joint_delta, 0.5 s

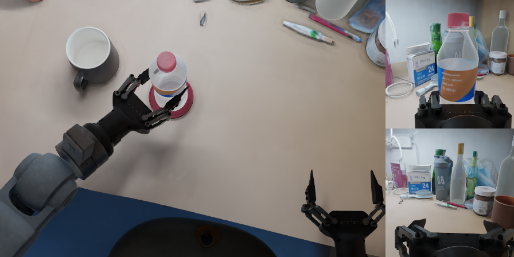R joints -124 79 34 134 7 6 -4, 301 -205 129, 95 15 -27, 16 -99 1, 103. L joints 89 -45 -21 -122 -31 5 8, 417 119 125, 78 -57 -26, -59 -81 0, 59. Camera 163 39 1080, 17 3 -98, 17 -99 0

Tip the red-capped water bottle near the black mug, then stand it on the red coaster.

L507501493497499500501544
